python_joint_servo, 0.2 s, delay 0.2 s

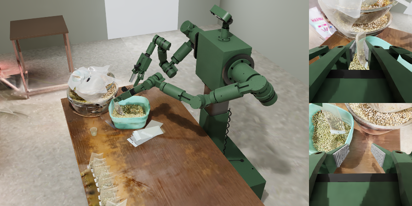R joints 130 -81 60 122 18 -123 -146, 447 -364 178, 51 5 -86, 10 -99 0, 60. L joints -140 -124 143 -39 -27 43 5, 599 -209 176, 38 -68 -63, -88 -48 -1, 20. Camera 953 1475 1314, -28 -78 -56, -94 34 0
right.servo_j([2.264, -1.416, 1.049, 2.133, 0.312, -2.146, -2.544])
right.gripper.move(0.060)
left.servo_j([-2.450, -2.165, 2.491, -0.682, -0.463, 0.743, 0.084])
left.gripper.move(0.020)

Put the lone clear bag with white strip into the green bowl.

right.gripper.move(0.061)
left.servo_j([-2.419, -2.110, 2.511, -0.840, -0.437, 0.833, 0.031])
left.gripper.move(0.022)
